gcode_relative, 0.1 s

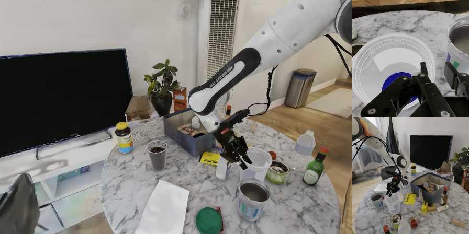R 440 81 133, -77 -3 -64, 1 100 -5, 30. Camera 264 596 583, 65 -61 -46, -69 -72 -2

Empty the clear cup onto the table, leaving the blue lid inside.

G91 G1 X0.7 Y-0.6 Z5.2 A-0.2 B0.0 C0.1 S30.4
